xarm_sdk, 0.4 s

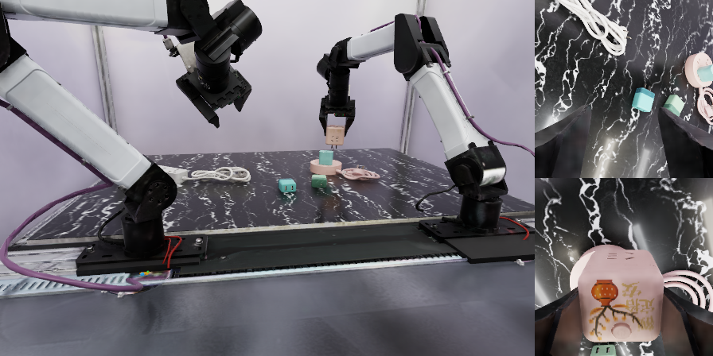R 493 -190 127, 46 -15 -88, -35 -94 -2, 57. L 205 165 219, 88 4 -47, 32 -78 53, 59. Camera -484 163 282, 95 -12 -30, -13 -99 0
right.set_servo_cartesian([493.1, -189.6, 126.7, -178.8, -28.7, -20.9])
right.set_gripper_position(564)
left.set_servo_cartesian([204.9, 165.3, 218.8, 131.7, -44.7, 60.5])
left.set_gripper_position(579)

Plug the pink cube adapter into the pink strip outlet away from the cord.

right.set_servo_cartesian([497.9, -167.8, 111.9, -179.7, -27.8, -20.4])
right.set_gripper_position(167)
left.set_servo_cartesian([205.2, 164.7, 219.0, 131.4, -44.6, 60.6])
left.set_gripper_position(581)
